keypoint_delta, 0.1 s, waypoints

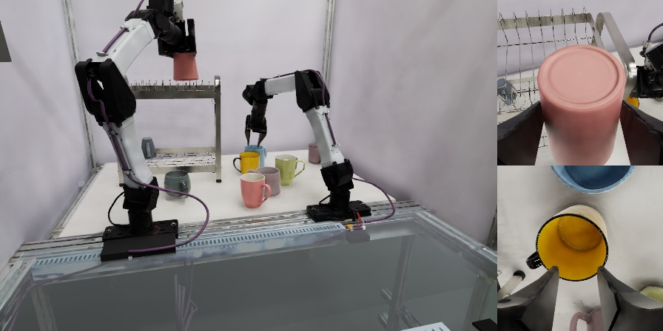R 20 327 1304, -14 89 43, 99 14 2, 39. L -222 -35 1114, 10 13 99, 99 -6 -9, 70. Camera 469, 0 31 95, 100 0 0

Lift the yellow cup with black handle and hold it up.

R508503505524516490534505480 L489480489459479507539470499
